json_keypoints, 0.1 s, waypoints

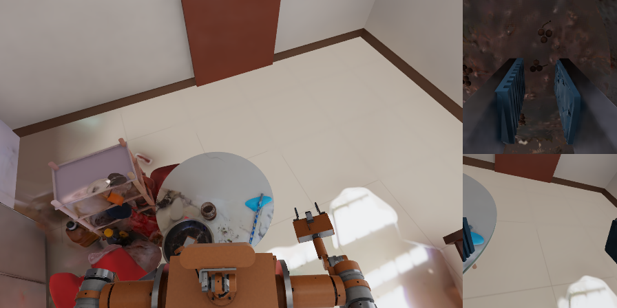R 391 -382 258, 94 2 -35, 13 -95 29, 88. L 239 206 40, 14 5 -99, -90 42 -10, 20. Camera -81 -42 1470, 55 1 -83, -3 -100 -2
{"right": {"points": [278.8, -384.8, 299.9, 384.1, -330.9, 242.2, 398.1, -433.4, 273.2]}, "left": {"points": [222.8, 201.0, 159.1, 221.3, 214.8, 38.3, 257.0, 198.1, 42.4]}}

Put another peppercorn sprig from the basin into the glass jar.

{"left": {"points": [219.9, 201.1, 156.8, 220.2, 215.5, 36.0, 255.5, 199.1, 40.5]}}
